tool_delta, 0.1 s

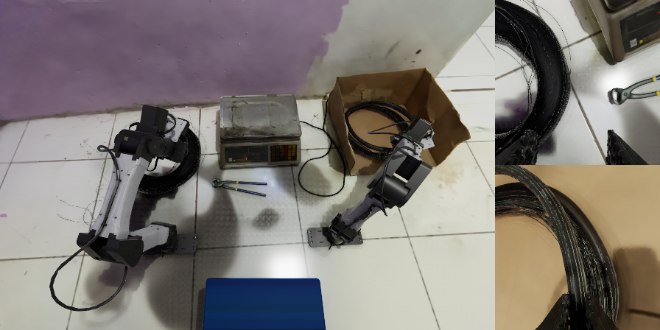R 631 886 546, 49 75 44, 27 34 -90, 13. L -221 724 436, 18 87 45, 93 0 -38, 45. Camera 992, 0 89 46, 100 0 0

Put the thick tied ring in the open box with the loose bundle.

R484521519491497499487 L500500500500500500501
